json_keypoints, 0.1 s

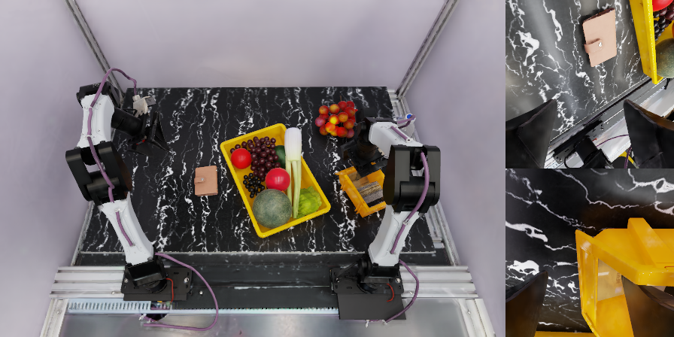R 373 -324 33, 13 -23 -97, -92 -39 -3, 79. L 366 321 160, 10 -58 -81, -11 -82 57, 72. Camera -172 14 963, 50 1 -86, 0 -100 -1
{"right": {"points": [357.3, -296.4, 149.3, 418.5, -304.6, 35.2, 327.4, -342.6, 31.8]}, "left": {"points": [354.7, 390.3, 257.5, 361.2, 283.5, 186.3, 371.3, 358.9, 133.9]}}

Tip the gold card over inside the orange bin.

{"right": {"points": [358.3, -300.7, 133.9, 414.2, -308.8, 17.0, 323.8, -348.3, 18.2]}, "left": {"points": [354.6, 390.2, 257.6, 361.2, 283.6, 186.2, 371.2, 358.3, 134.3]}}
